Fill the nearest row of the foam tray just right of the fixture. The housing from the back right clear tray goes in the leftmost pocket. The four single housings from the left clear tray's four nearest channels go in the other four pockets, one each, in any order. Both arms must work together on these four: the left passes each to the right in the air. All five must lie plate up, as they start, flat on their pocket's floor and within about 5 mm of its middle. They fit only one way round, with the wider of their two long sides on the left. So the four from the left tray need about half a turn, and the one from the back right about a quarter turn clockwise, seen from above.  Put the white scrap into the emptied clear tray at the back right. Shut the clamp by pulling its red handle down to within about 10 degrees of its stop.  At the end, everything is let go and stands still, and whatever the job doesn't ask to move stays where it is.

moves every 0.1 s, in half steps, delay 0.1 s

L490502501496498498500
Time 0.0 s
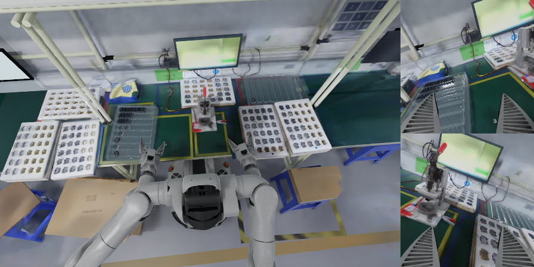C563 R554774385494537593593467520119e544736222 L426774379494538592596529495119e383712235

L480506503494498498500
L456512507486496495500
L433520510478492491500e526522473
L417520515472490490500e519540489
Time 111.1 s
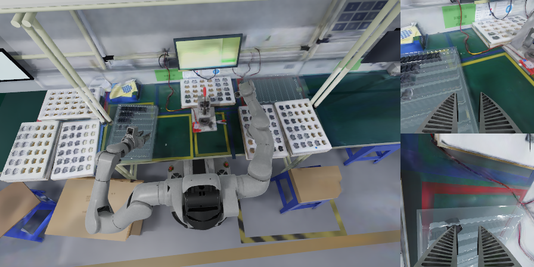C563 R594813491532581549474457587039e566731365 L410787399520571567596500472041e379738264

R506498500e514502497
R504494502
Re508506494
hold
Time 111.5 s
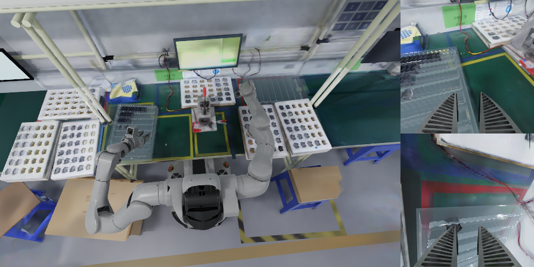C563 R595812492533580550474456586039e567730365 L410787399520571567596500472041e379738264

R502510492
R500508496
hold
R492496504e508506496
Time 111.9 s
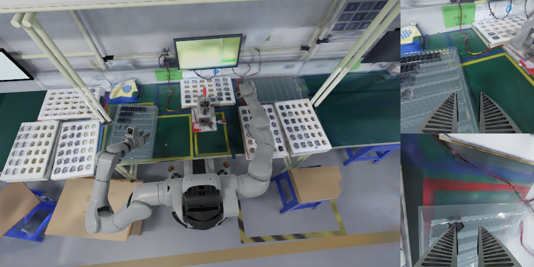C563 R595813491533580549474457587039e567730365 L410787399520571567596500472041e379738264

R496498502e510506495
R506500500
R504500498
R492498502e508506494
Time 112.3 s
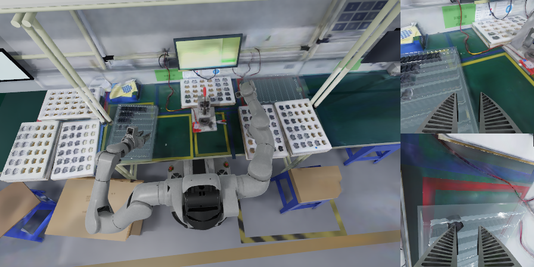C563 R595813491533580549474457587039e567730365 L410787399520571567596500472041e379738264

hold
R506502498
R506502498
Re506506496
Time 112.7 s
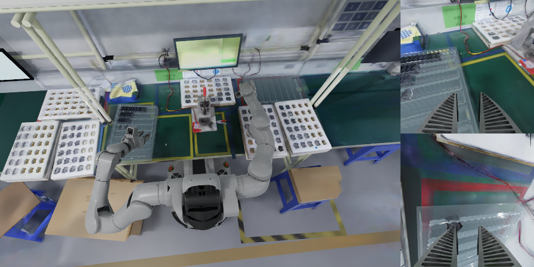C563 R596813491533580549475457587039e567730365 L410787399520571567596500472041e379738264

R496500502e508506494
R496496504e506506496
R498496502e506508496
R502504498e506508494
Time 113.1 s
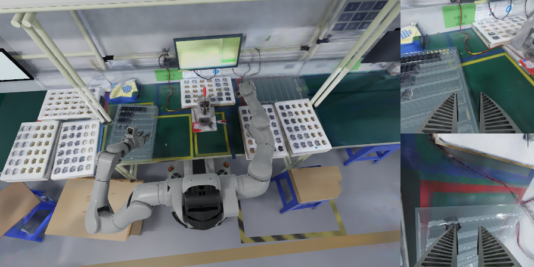C563 R594812492532580550474457586039e567730365 L410787399520571567596500472041e379738264

R506506494
R500494504e506506496
R500496502e504508496
Re506508496
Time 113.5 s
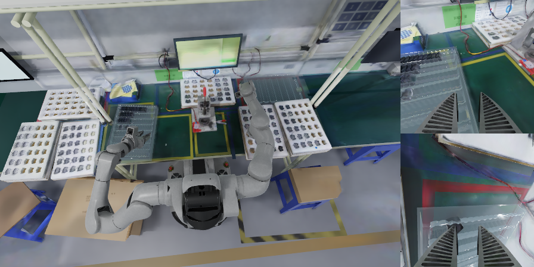C563 R596812492533580550475457586039e567730365 L410787399520571567596500472041e379738264

R498504496e506510494
R498504498e506508494
hold
R500494504e506506496
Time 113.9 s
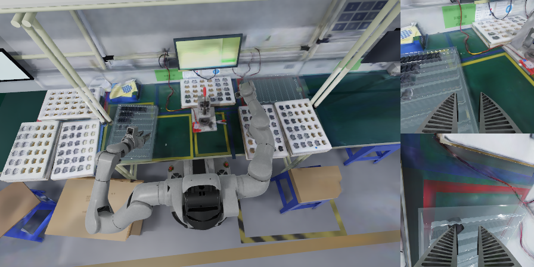C563 R596814491533581549474458587039e567730365 L410787399520571567596500472041e379738264

R496496504e506508496
hold
Re506508494
R498496502e506508496
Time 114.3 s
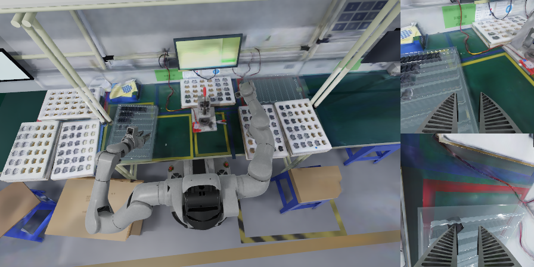C563 R596814491533581549474458587039e567730365 L410787399520571567596500472041e379738264

R498496502e506508496
R504504496
R504504496
R502502498
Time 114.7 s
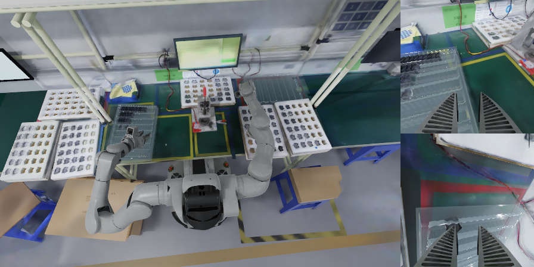C563 R595813492533580550474457587039e567730365 L410787399520571567596500472041e379738264

R500500500
hold
Re506506496
Re506506496
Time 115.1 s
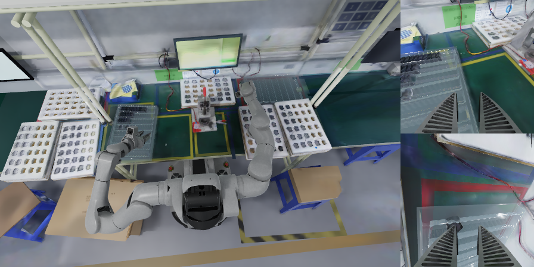C563 R596814491533581549474458587039e567730365 L410787399520571567596500472041e379738264

R498496504e506506496
R498496504e506506496
Re506508496
Re506508494
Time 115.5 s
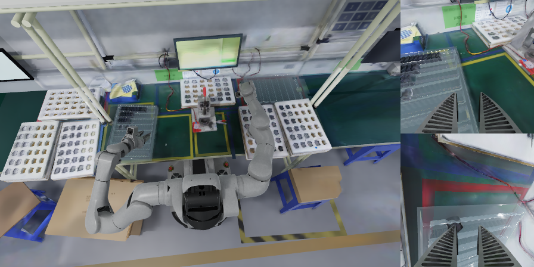C563 R596813491533580549474457587039e567730365 L410787399520571567596500472041e379738264

Re506508494
Re506508494
Re506508494
Re506508494
R500502500e512502497
R500506500e508504496
R502498502e504506496
Re506508494
